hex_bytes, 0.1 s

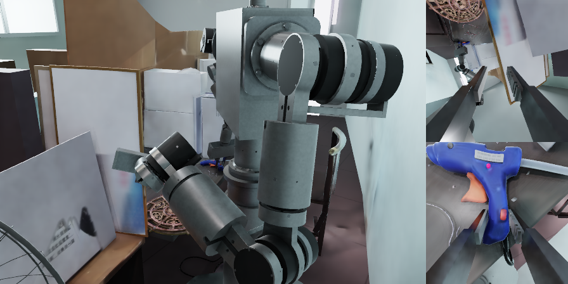R 34 685 1521, -14 94 32, 92 0 40, 27. L -188 345 813, -24 27 93, -94 -30 -16, 26. Base. Camera 704, 0 34 94, 100 0 0

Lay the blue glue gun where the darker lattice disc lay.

7D57F67D97FC7EC809FFF800800800800800800AC9800800800
